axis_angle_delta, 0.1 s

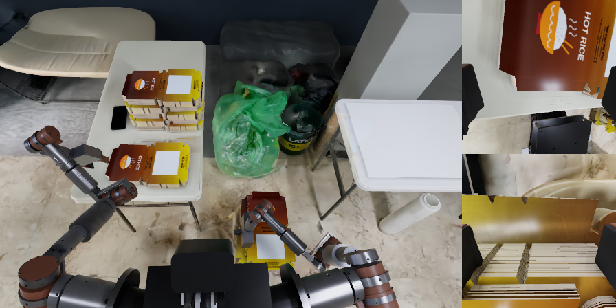R 311 -141 -214, 0 12 -99, 100 -4 0, 72. L 534 497 160, 30 -35 -89, 10 -92 39, 72. Camera -89 -33 1169, 55 -4 -84, -3 -100 2

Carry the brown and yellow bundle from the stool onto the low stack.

right position: -0.4 -1.5 0.0; rotation: -0.04 0.01 1.00 2.1
left position: 0.5 0.3 0.4; rotation: -0.32 -0.16 -0.93 3.2
